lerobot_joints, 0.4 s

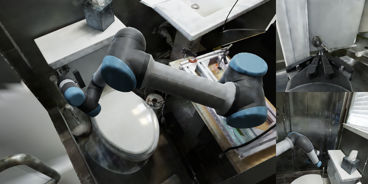R joints -145 -13 74 -209 -127 111, 682 460 323, 90 -11 -42, -42 5 -91, 1. Camera -82 593 1162, 41 -37 -84, -67 -74 0
{"j1.pos": -145.0, "j2.pos": -13.3, "j3.pos": 74.4, "j4.pos": -209.4, "j5.pos": -127.2, "j6.pos": 110.9, "grip.pos": 2}

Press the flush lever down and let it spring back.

{"j1.pos": -144.8, "j2.pos": -15.9, "j3.pos": 76.3, "j4.pos": -208.7, "j5.pos": -127.3, "j6.pos": 110.9, "grip.pos": 1}
